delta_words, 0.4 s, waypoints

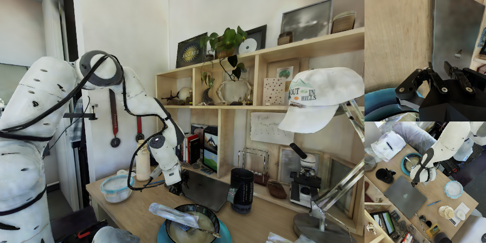R 10 445 708, 32 87 38, 56 -50 66, 37. Camera 500, 0 12 99, 100 1 0

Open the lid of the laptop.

R right 11 down 23 away 9 tipaway 0 open 1
